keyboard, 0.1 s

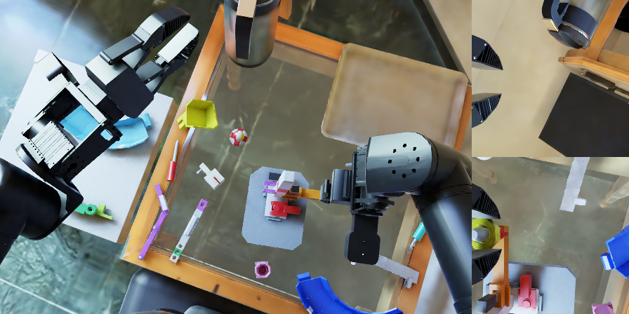R 201 987 111, -1 100 -1, -100 -1 9, 35. L -70 657 309, 71 -1 71, -29 -92 27, 29. Camera 1086, 0 98 19, 100 0 0

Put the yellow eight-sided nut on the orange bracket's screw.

R> f1 e11 x35
